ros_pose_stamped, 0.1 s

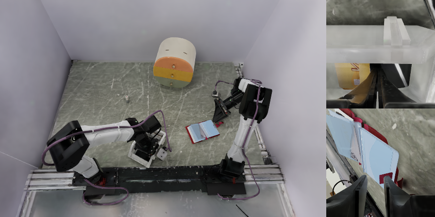R 289 -303 37, -27 74 -61, 21 -58 -79, 23. L 125 70 35, -15 -32 -94, -87 50 -3, 0. Camera -175 35 938, 51 -5 -86, -3 -100 4
right_pose: {position: {x: 0.2893, y: -0.3029, z: 0.0371}, orientation: {x: -0.885, y: -0.154, z: 0.076, w: 0.434}}
right_gripper: {position: 0.0230}
left_pose: {position: {x: 0.1254, y: 0.0704, z: 0.0355}, orientation: {x: 0.490, y: -0.854, z: 0.103, w: 0.144}}
left_gripper: {position: 0.0000}

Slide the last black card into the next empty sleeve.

right_pose: {position: {x: 0.2891, y: -0.3029, z: 0.0370}, orientation: {x: -0.885, y: -0.154, z: 0.076, w: 0.433}}
right_gripper: {position: 0.0240}
left_pose: {position: {x: 0.1434, y: 0.0544, z: 0.0484}, orientation: {x: 0.475, y: -0.857, z: 0.154, w: 0.130}}
